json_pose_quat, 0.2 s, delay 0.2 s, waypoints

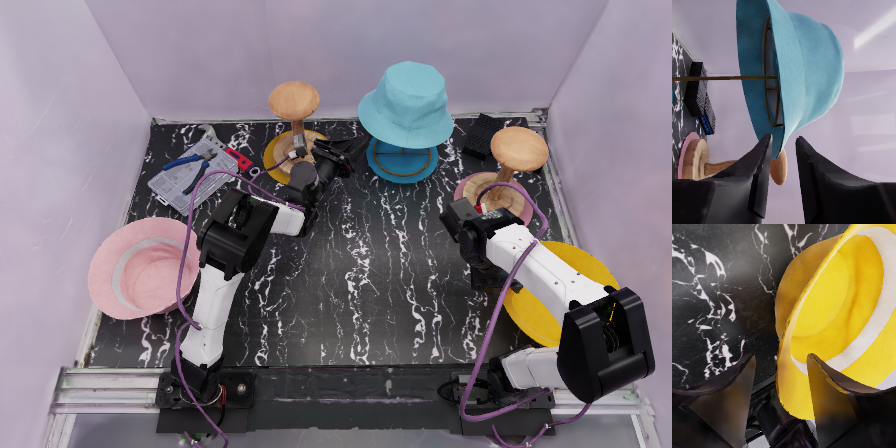R 189 -316 102, 16 -53 -83, -15 -84 51, 45. L 525 -27 171, 83 -53 17, -8 18 98, 20. Camera -156 16 958, 50 2 -86, 0 -100 -2
{"right": {"position": [0.189, -0.316, 0.102], "rotation": [0.274, 0.955, -0.051, 0.098], "gripper": 0.045}, "left": {"position": [0.525, -0.027, 0.171], "rotation": [0.687, 0.548, 0.342, 0.333], "gripper": 0.020}}

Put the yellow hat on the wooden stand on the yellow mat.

{"right": {"position": [0.188, -0.316, 0.103], "rotation": [0.276, 0.955, -0.050, 0.099], "gripper": 0.000}, "left": {"rotation": [0.690, 0.541, 0.346, 0.334]}}
